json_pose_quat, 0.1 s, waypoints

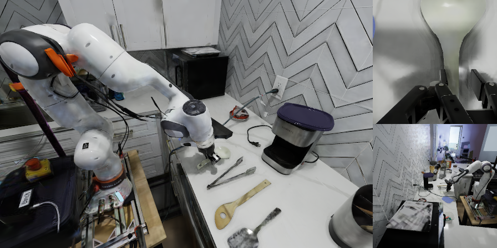R 428 -174 29, 33 10 -94, 16 -99 -5, 35. Camera 115 -564 573, 36 74 -57, 89 -45 -2
{"arm": {"position": [0.428, -0.174, 0.029], "rotation": [0.037, -0.982, -0.073, -0.172], "gripper": 0.035}}

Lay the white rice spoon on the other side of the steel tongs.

{"arm": {"position": [0.432, -0.178, 0.033], "rotation": [0.034, -0.981, -0.072, -0.179]}}
